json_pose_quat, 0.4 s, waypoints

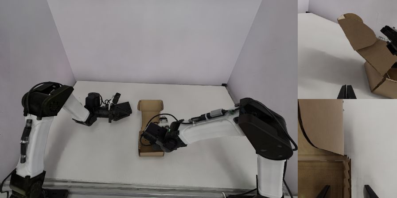R 252 -63 43, 60 1 -80, 3 -100 1, 41. L 386 118 78, 5 -99 -11, -93 -9 36, 0. Camera -172 1 675, 75 1 -66, 2 -100 1
{"right": {"position": [0.252, -0.063, 0.043], "rotation": [0.000, 0.948, 0.018, 0.319], "gripper": 0.041}, "left": {"position": [0.386, 0.118, 0.078], "rotation": [0.539, 0.625, -0.407, 0.391], "gripper": 0.000}}

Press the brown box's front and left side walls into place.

{"right": {"position": [0.245, -0.064, 0.054], "rotation": [-0.055, 0.950, 0.000, 0.308], "gripper": 0.042}, "left": {"rotation": [0.541, 0.623, -0.408, 0.389]}}
